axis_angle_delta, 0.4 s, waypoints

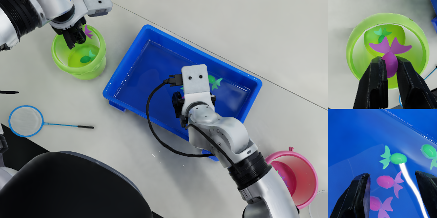R 320 -5 68, 51 35 -78, 55 -83 -1, 51. L 316 252 126, 5 -5 -100, -63 -78 1, 14. Camera 111 -44 744, 22 11 -97, 44 -90 0

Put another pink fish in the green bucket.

right position: 0.1 0.1 -1.6; rotation: -0.05 0.39 -0.92 4.7; gripper: 5.2
left position: 0.0 0.0 -3.3; rotation: 0.88 -0.25 -0.41 0.2; gripper: 0.9
